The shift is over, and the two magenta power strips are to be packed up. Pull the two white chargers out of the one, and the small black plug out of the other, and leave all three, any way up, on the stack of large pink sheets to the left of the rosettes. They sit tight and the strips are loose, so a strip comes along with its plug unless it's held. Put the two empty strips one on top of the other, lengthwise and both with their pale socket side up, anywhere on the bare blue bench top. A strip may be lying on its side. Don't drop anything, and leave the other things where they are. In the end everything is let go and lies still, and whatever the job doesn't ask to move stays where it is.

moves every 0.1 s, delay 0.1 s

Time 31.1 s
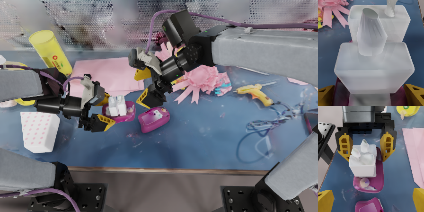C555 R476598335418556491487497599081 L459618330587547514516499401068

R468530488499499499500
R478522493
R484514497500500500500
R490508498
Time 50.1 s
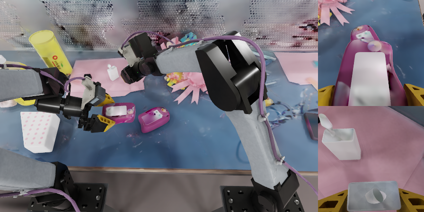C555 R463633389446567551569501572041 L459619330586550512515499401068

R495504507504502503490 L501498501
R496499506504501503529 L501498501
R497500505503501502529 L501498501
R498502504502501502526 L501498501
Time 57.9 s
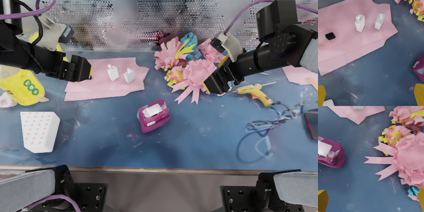C555 R534596349446572543563501578092 L434588347526577557594493466092

L496494493
L496493494
L497494496
L499496497
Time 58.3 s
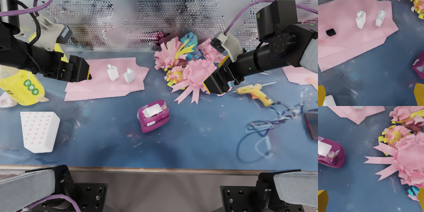C555 R534596349446572543563501578092 L433587346525579556594493467092

L500498498
L501498499
L500498500
L500498500
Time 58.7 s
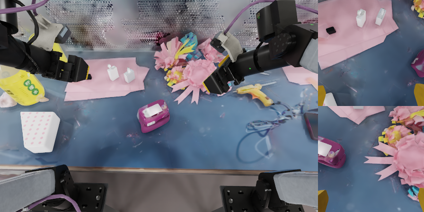C555 R534596349446572543563501578092 L433587345525579555594492468092

hold
hold
hold
hold
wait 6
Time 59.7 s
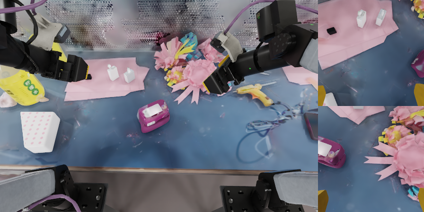C555 R534596349446572543563501578092 L433587345525579556594493468092

hold
hold
hold
hold
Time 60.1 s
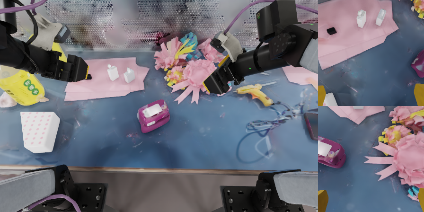C555 R534596349446572543563501578092 L433587345525579556594493468092

done
